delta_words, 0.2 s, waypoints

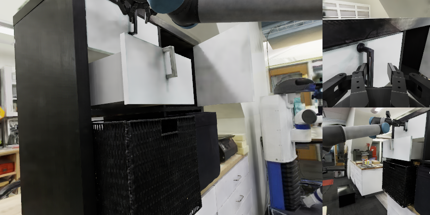R -47 -319 621, -15 17 97, 99 1 16, 37. Camera 370, 0 -4 100, 100 7 0

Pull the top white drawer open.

R right 34 down 1 near 20 tipaway 0 close 1
